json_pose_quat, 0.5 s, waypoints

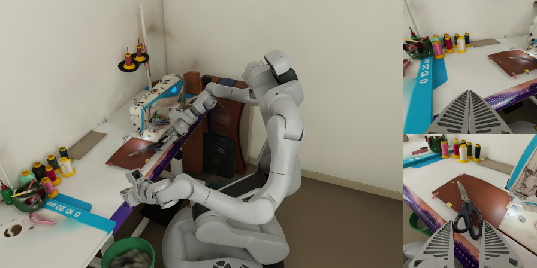R 294 -298 52, 73 10 -67, 13 -99 0, 63. L 475 82 94, 51 -65 -56, -79 -62 0, 0. Base. Camera 306 1095 1057, -13 -81 -56, -99 16 0
{"right": {"position": [0.294, -0.298, 0.052], "rotation": [0.029, -0.913, -0.060, -0.402], "gripper": 0.063}, "left": {"position": [0.475, 0.082, 0.094], "rotation": [0.205, 0.793, -0.387, 0.423], "gripper": 0.000}, "base": [0.000, 0.000, 0.000]}

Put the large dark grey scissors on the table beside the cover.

{"right": {"position": [0.440, -0.179, 0.049], "rotation": [0.034, -0.912, -0.080, -0.400], "gripper": 0.023}, "left": {"position": [0.475, 0.082, 0.093]}}
